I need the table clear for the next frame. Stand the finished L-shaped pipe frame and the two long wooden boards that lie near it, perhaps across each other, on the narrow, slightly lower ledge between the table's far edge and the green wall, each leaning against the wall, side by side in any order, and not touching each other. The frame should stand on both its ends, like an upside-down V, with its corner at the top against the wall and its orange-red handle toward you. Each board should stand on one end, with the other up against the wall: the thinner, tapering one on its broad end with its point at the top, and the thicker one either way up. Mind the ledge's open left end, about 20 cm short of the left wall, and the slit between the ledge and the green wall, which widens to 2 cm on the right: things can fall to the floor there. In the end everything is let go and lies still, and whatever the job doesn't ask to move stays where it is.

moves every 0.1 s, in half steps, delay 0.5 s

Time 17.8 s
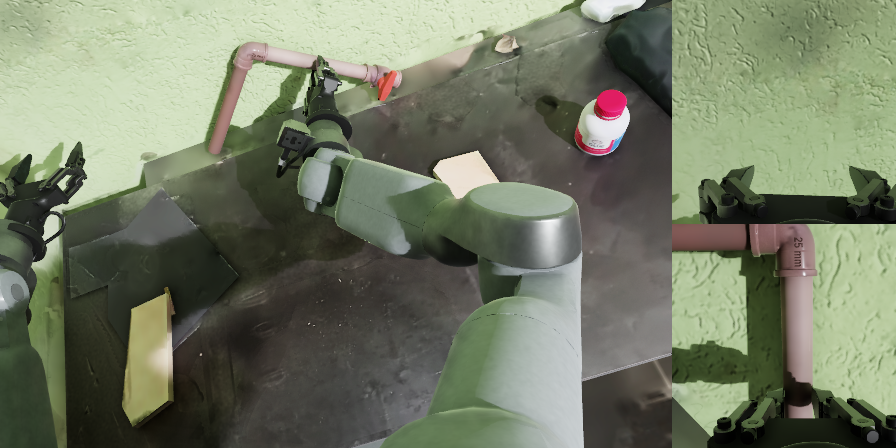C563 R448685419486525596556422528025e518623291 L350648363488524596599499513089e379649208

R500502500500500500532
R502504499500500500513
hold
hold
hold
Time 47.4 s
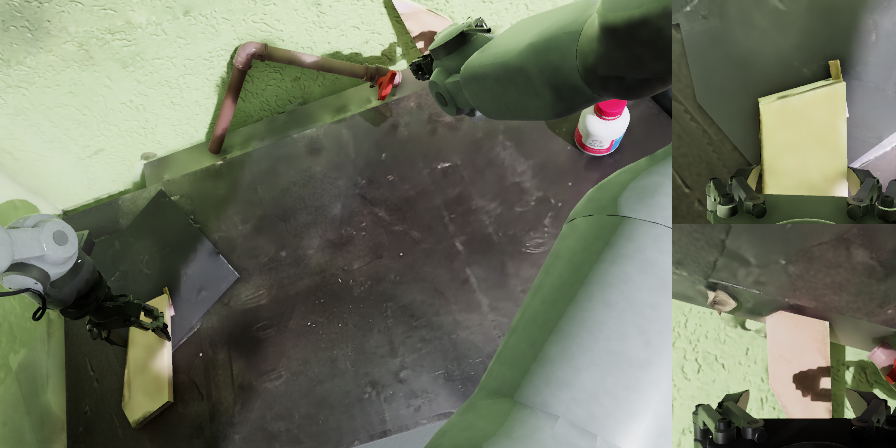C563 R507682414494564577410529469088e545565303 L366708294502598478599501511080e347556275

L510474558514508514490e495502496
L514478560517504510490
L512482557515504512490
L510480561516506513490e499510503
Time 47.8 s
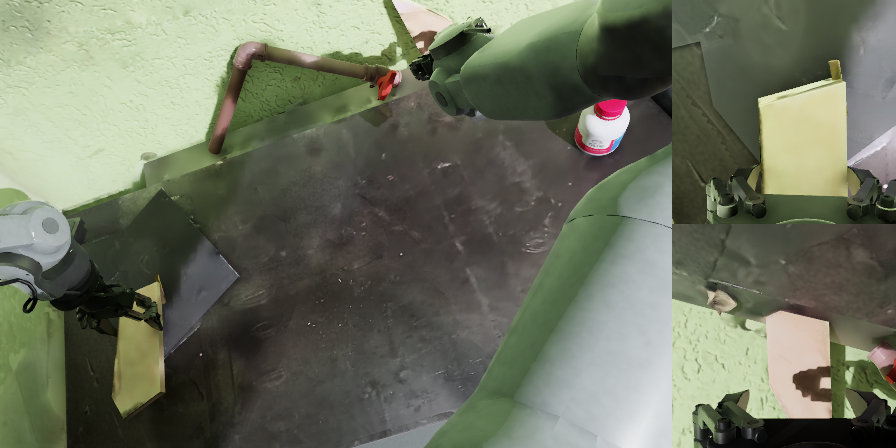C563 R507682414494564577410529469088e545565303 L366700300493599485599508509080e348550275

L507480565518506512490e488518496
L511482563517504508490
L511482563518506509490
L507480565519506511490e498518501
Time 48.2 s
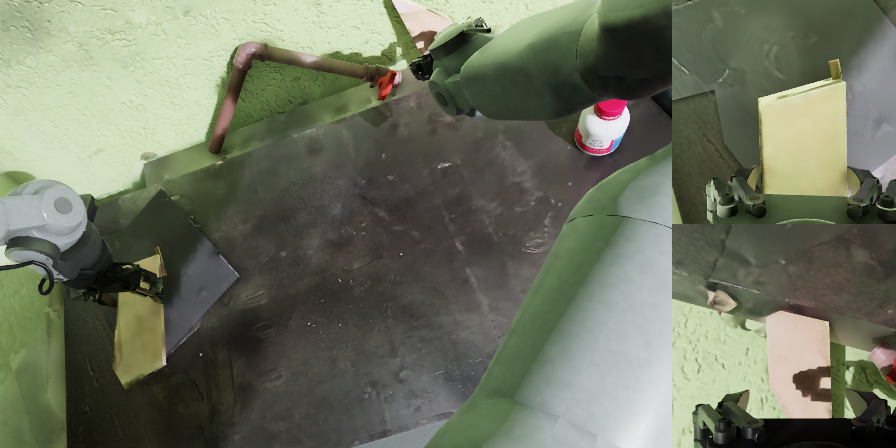C563 R507682414494564577410529469088e545565303 L368696311483598496598518506080e349549276

L507478565519506511490e489526498
L508484562518504509490
L510484561518504509490
L506480563520506508490e503518505
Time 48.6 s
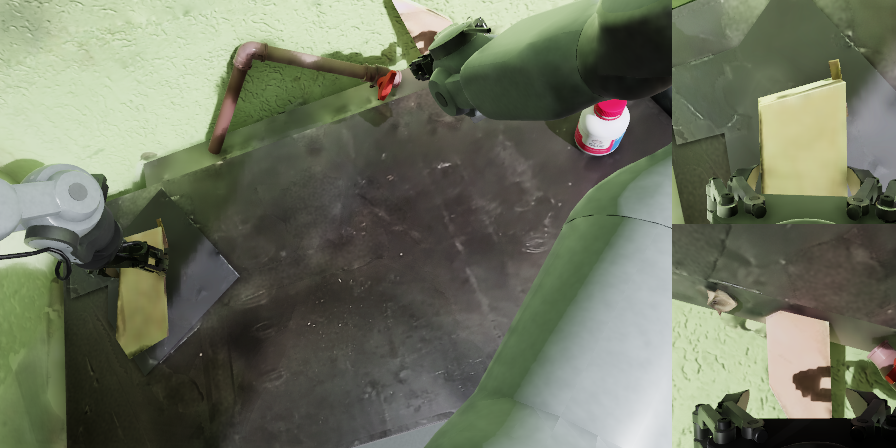C563 R507682414494564577410529469088e545565303 L368692322475597507597524505080e350551276

L505480562520506508490e496524501
L504484560520504508490
L505482562523506509490
L506482563523508509490
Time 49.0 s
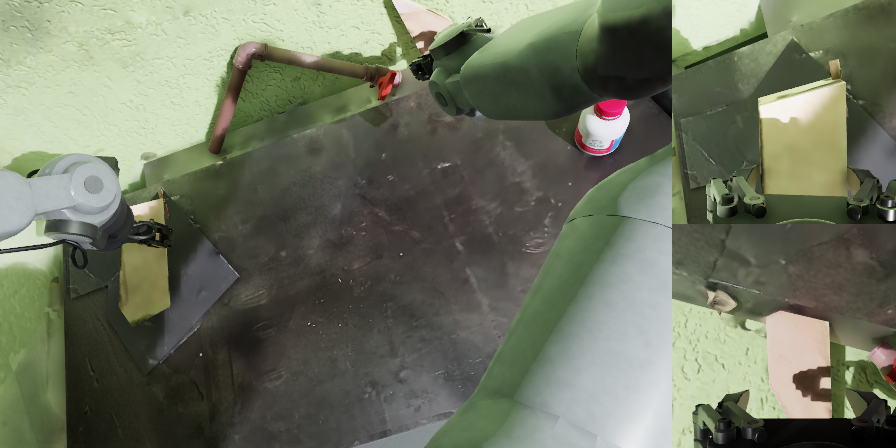C563 R507682414494564577410529469088e545565303 L370688337467592523594532504080e350554277

L504482560523508509490e498530501
L501484559523506509490e493536497
L503486558523504506490
L502482561526506507490
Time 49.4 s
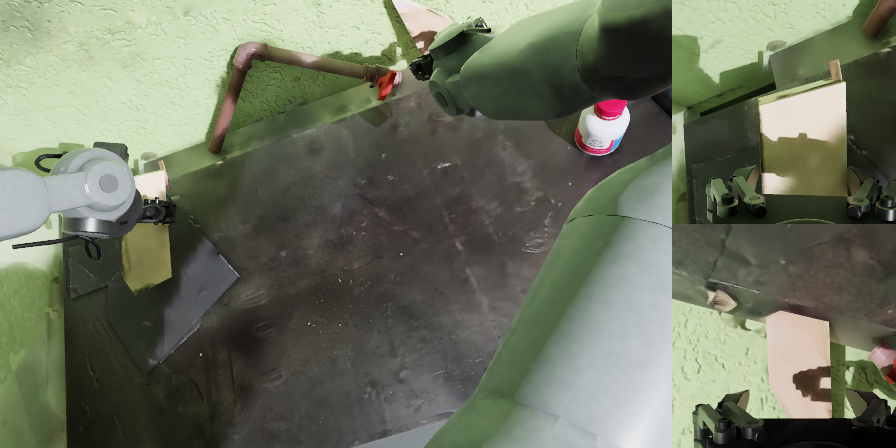C563 R507682414494564577410529469088e545565303 L371684349463585539593538505080e351557278

L503480563527508508490
L498484559524508508490e499538498
L500484560526508507490e495546496
L498486559528506505490
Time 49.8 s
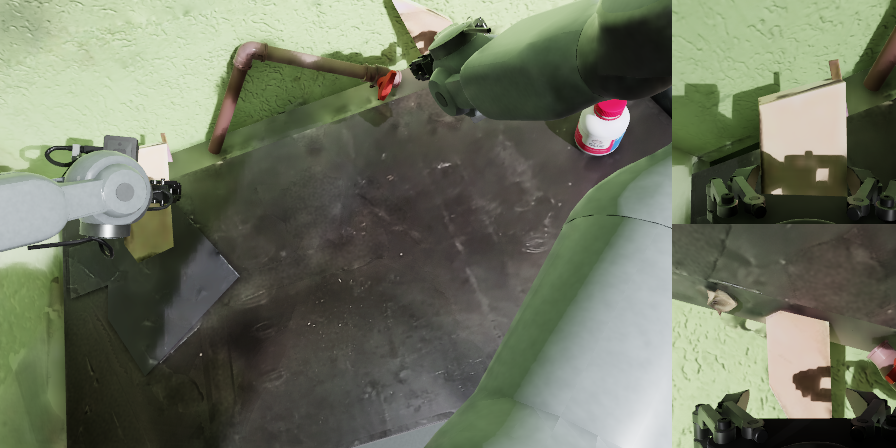C563 R507682414494564577410529469088e545565303 L371681362461575554590542507080e352562279

L500488560526508507490
L500490560526508507490
L496496537515504504490e498540494
L495502532511502502490e496544491
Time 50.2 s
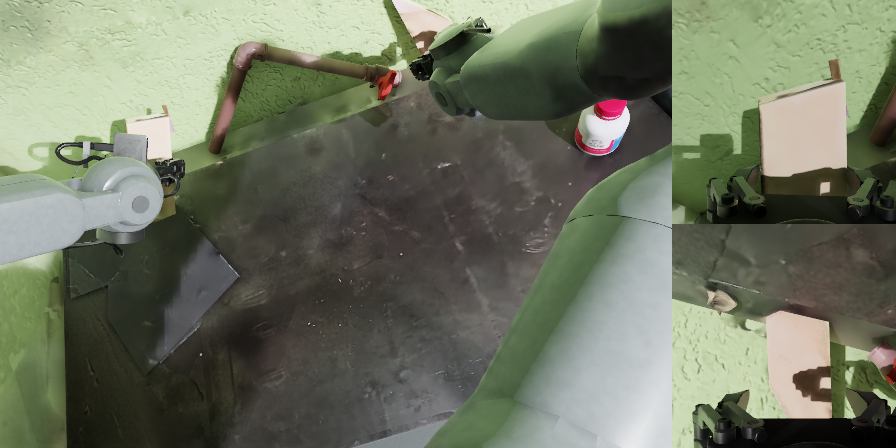C563 R507682414494564577410529469088e545565303 L372677374462561570589545509080e354567280

L494502538514502500490
L495502539514504503490
L500502524509502503490
L496508515e501528494
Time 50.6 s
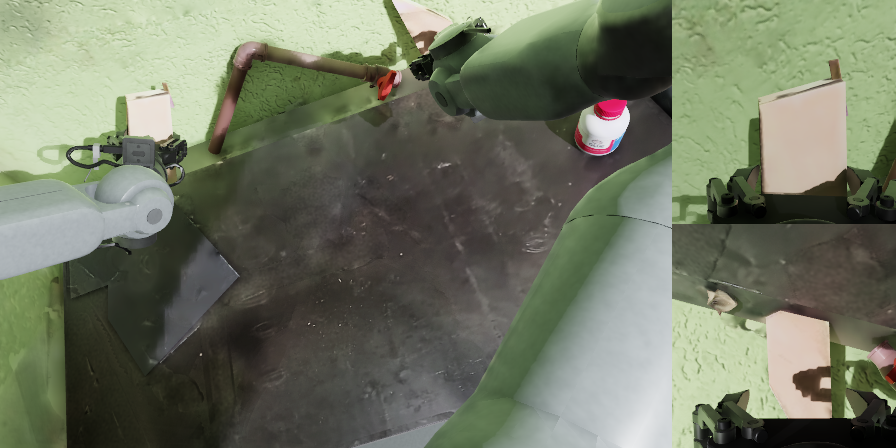C563 R507682414494564577410529469088e545565303 L373675384464547580587547511080e356573280

L494512513e499530491
L493514512
L494508513
L499506513
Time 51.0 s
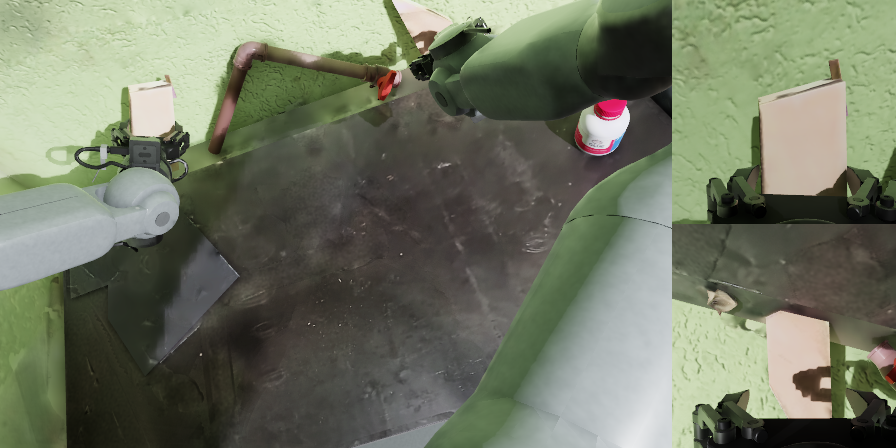C563 R507682414494564577410529469088e545565303 L372676391465540585587547513080e356581279

L501508512e501522494
L499508513e500526493
L496508508
L494500506
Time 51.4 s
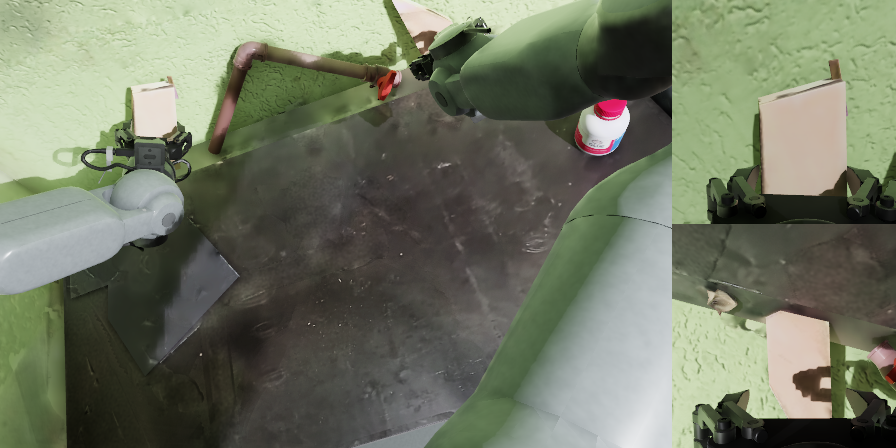C563 R507682414494564577410529469088e545565303 L371679393465539585587548514080e357586278

L498496504
L501496504
L501496504
L499498503
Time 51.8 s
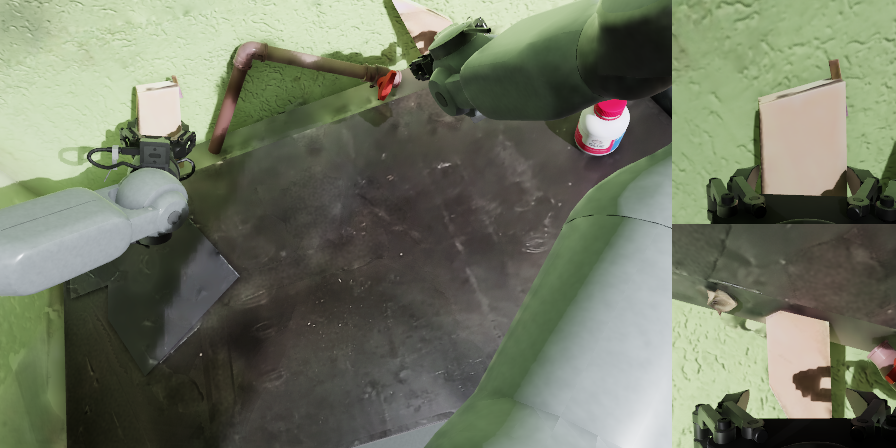C563 R507682414494564577410529469088e545565303 L372680394465539585587548513080e358589278

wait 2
L501504502
L500512500
L500510500
L500512500
L499512503e499522491
L500510500e495522489
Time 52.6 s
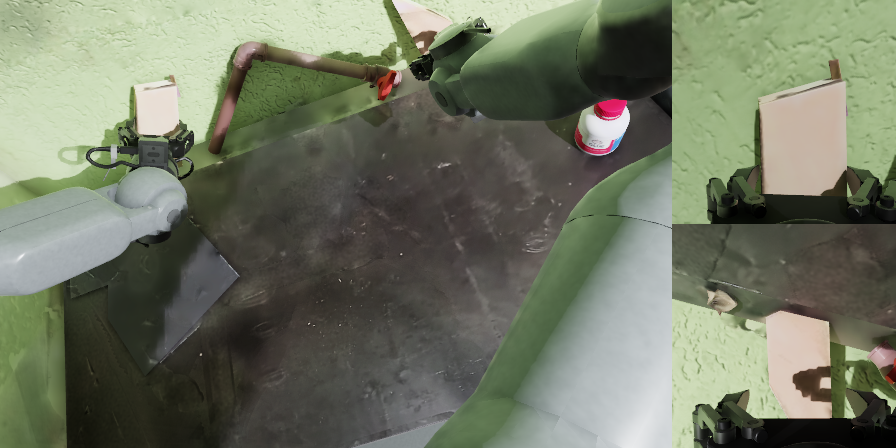C563 R507682414494564577410529469088e545565303 L371680395465539585587548514080e358589278

L495514496
L493512500
L496510501
L500506500
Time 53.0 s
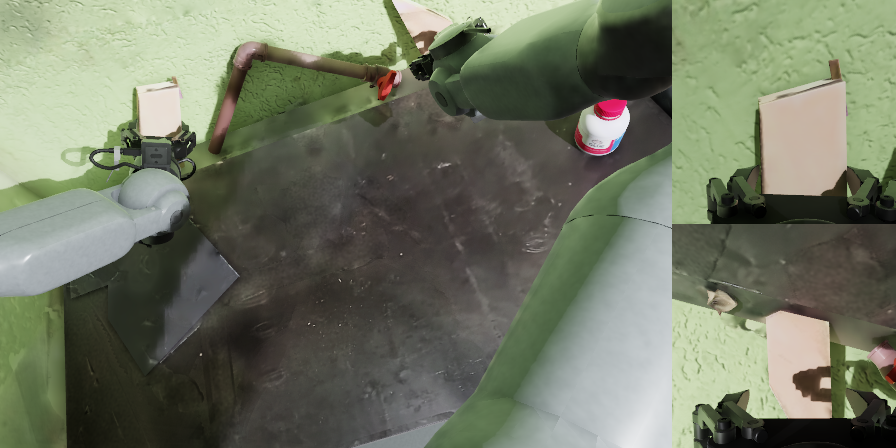C563 R507682414494564577410529469088e545565303 L372682396466538586587548513080e359591277

L500504500
L500506500e494514492
L500506500e493518490
L495510496
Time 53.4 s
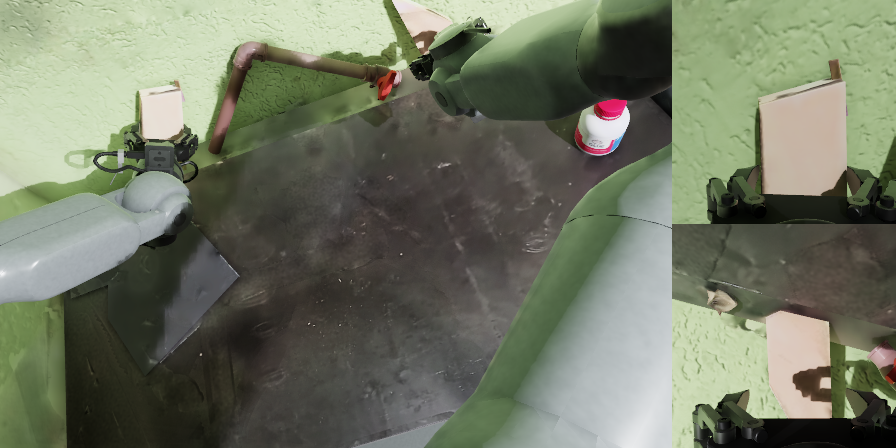C563 R507682414494564577410529469088e545565303 L371685395465539585587548514080e359594276

L491508497
L494506499
L497506499
L499506498
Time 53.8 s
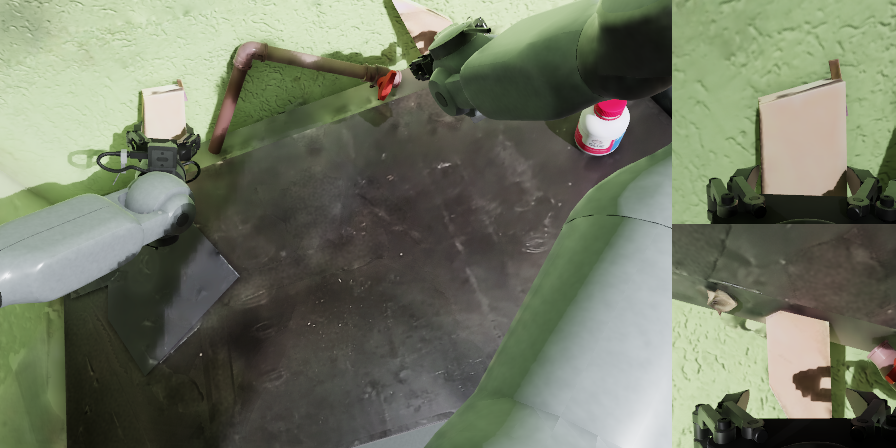C563 R507682414494564577410529469088e545565303 L372685396466539586587547514080e360596276

L502506499
L502508499e496516491
L501510497e495518489
L497512495
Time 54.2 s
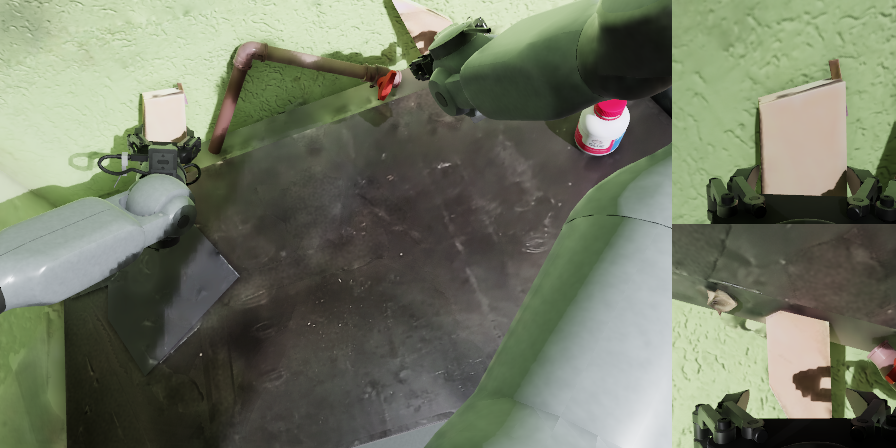C563 R507682414494564577410529469088e545565303 L371687395465539585587548514080e360598275

L500500500500500500490
hold
hold
hold
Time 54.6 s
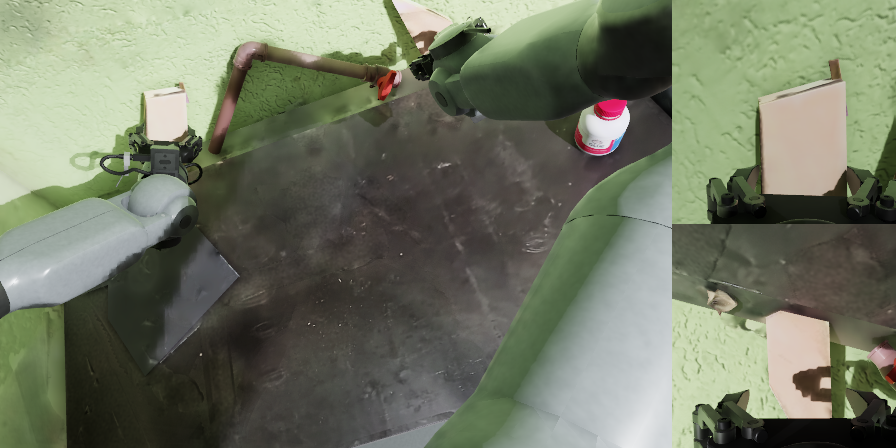C563 R507682414494564577410529469088e545565303 L372687396465538586587548514080e360599274

L499502498500500500514
L499502498500500500510
L500502500500500500508
hold
hold
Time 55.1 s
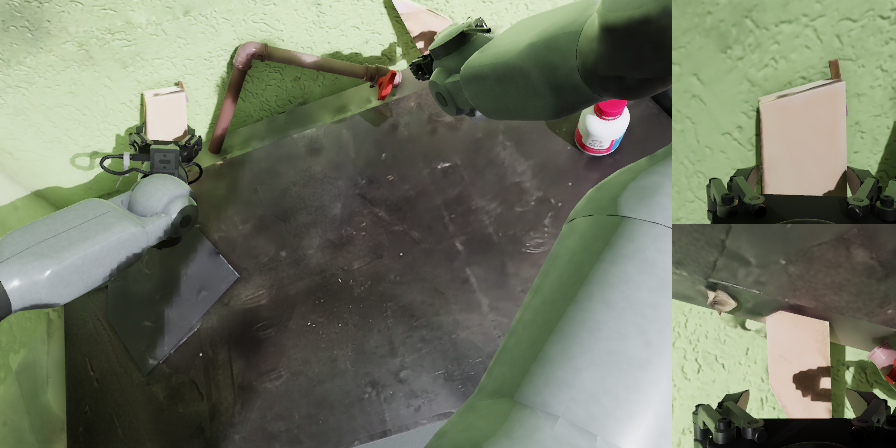C563 R507682414494564577410529469088e545565303 L371687396465538586587547514080e360600274

hold
hold
hold
hold
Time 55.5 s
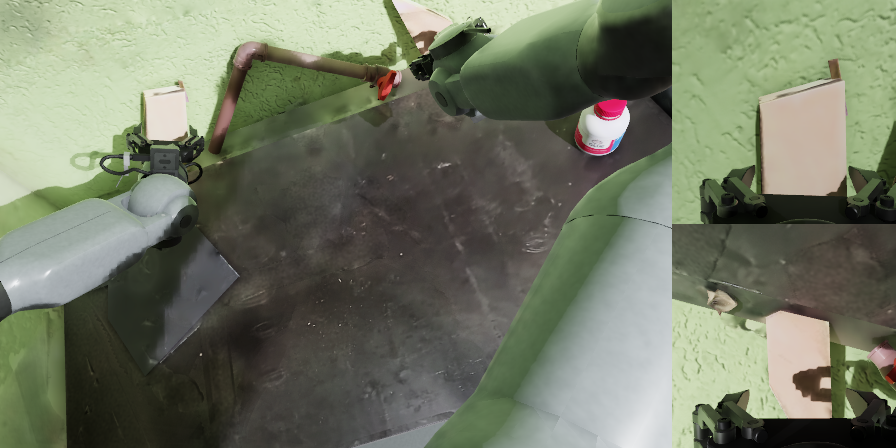C563 R507682414494564577410529469088e545565303 L371687396465538586587547514088e360600274

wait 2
L503498493
L506494487
L506492484
L504490488
L504492488
L503492486
L508484473e473502485
L515478461e464502478
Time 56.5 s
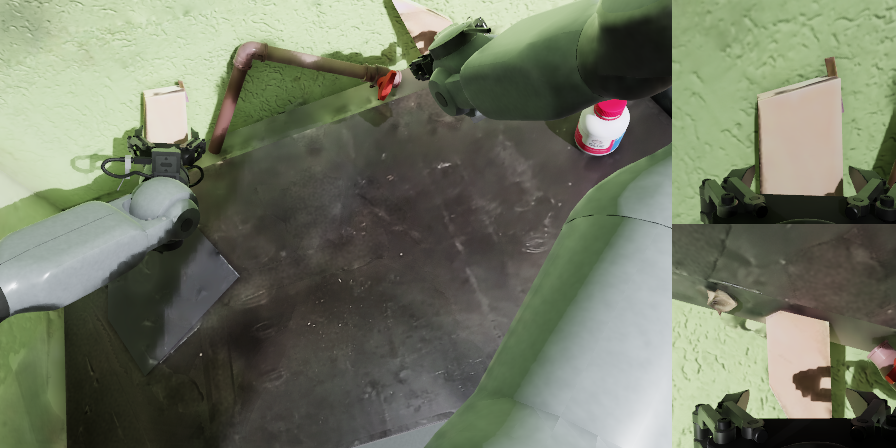C563 R507682414494564577410529469088e545565303 L372686394465538586587547514088e359600274

L522476454
L526472456
L522462461
L520456465
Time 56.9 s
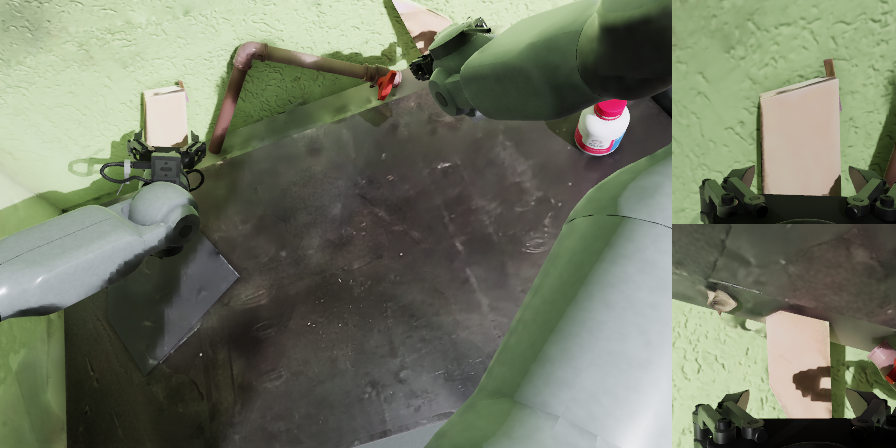C563 R507682414494564577410529469088e545565303 L373685391465537586587548514088e356599273

L513472479
L507486496
L498494501
L496494501
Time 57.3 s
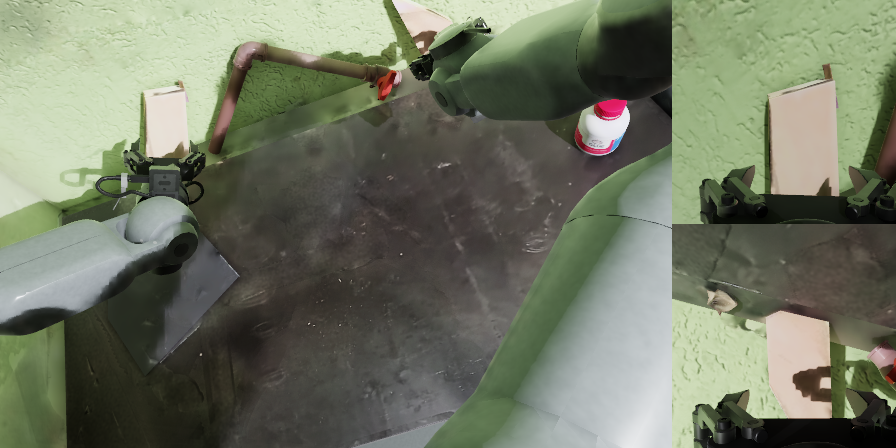C563 R507682414494564577410529469088e545565303 L377679382465538586587548515088e350597269

L496494501
L497494502
L498496501
hold
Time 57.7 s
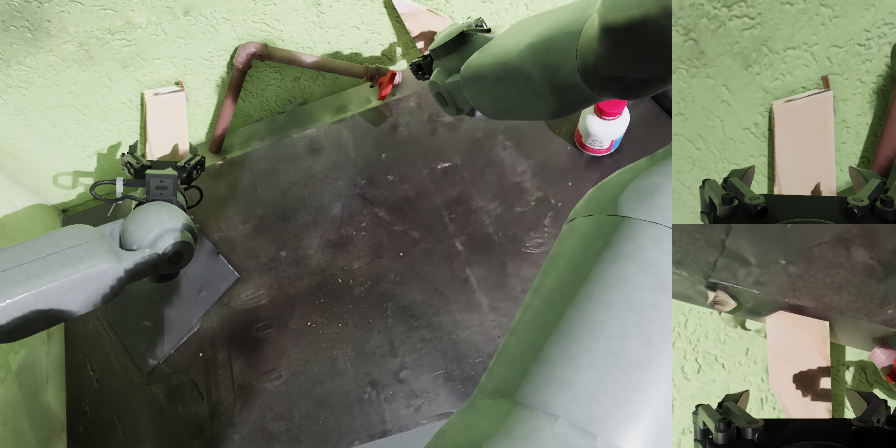C563 R507682414494564577410529469088e545565303 L379676379466538586587547514088e347596268

hold
hold
hold
hold
hold
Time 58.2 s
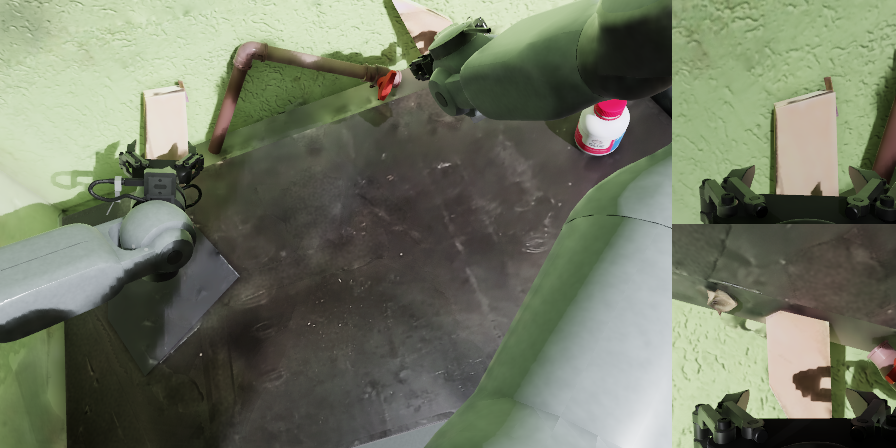C563 R507682414494564577410529469088e545565303 L379676379465538586587547514088e347595268

hold
hold
hold
hold
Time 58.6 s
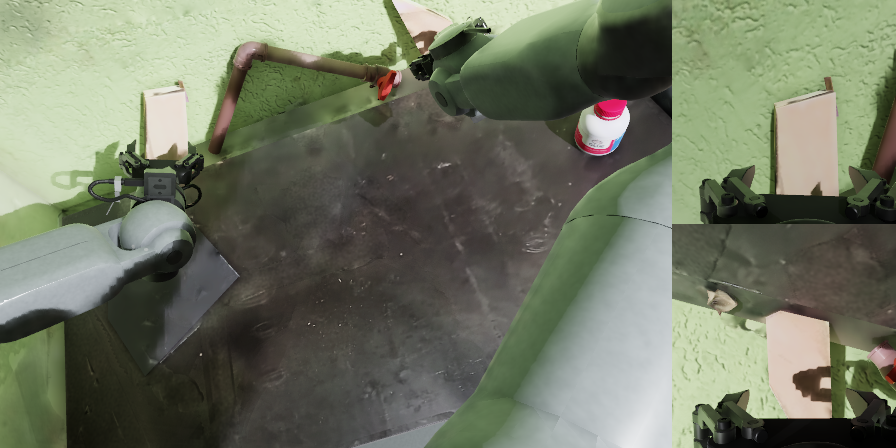C563 R507682414494564577410529469088e545565303 L378675379465538586587547514088e347595268

hold
hold
hold
hold
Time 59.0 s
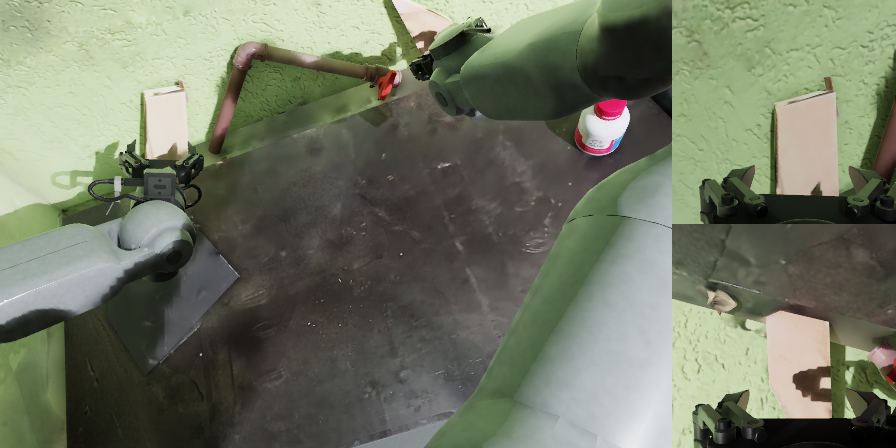C563 R507682414494564577410529469088e545565303 L378675379465538586587547514088e347595268

done
